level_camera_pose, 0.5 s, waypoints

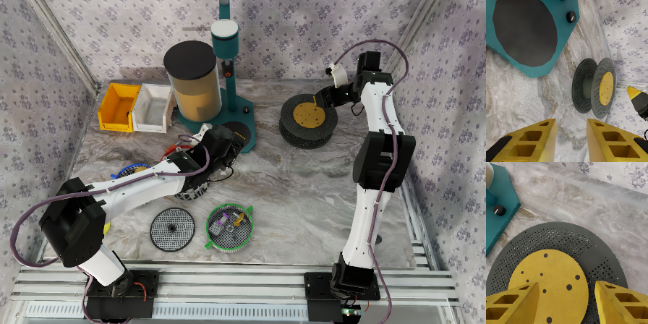R 255 746 653, -49 73 48, 83 21 52, 44. L -31 721 454, 38 59 71, 47 -78 40, 22. Camera 877, -1 88 48, 100 2 0
R564687413451573548583521552044 L492680363538559571547422540022

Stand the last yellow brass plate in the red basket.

R564689412452574546583523550044 L515685373555515582511401511023
